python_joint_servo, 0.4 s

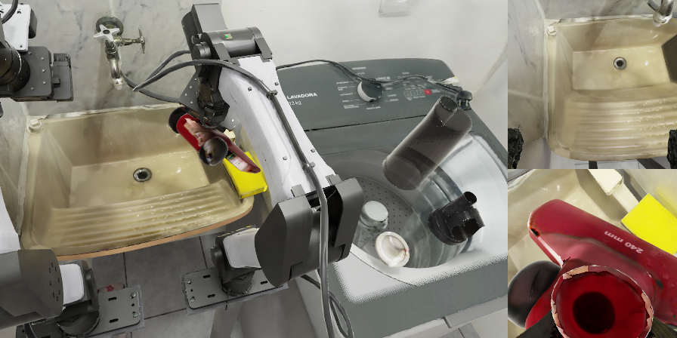R joints 8 63 73 -73 9 45, 240 -136 443, 46 -8 -88, -58 -78 -23, 33. L joints 3 67 94 -81 5 5, 249 144 530, 58 -5 -81, -8 -100 0, 94. Camera -249 1 921, 57 -29 -77, -29 -95 14
right.servo_j([0.139, 1.098, 1.281, -1.282, 0.150, 0.783])
right.gripper.move(0.033)
left.servo_j([0.049, 1.165, 1.638, -1.420, 0.080, 0.091])
left.gripper.move(0.094)

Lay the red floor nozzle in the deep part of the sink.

right.servo_j([0.329, 1.195, 1.201, -1.039, 0.318, 0.982])
right.gripper.move(0.000)
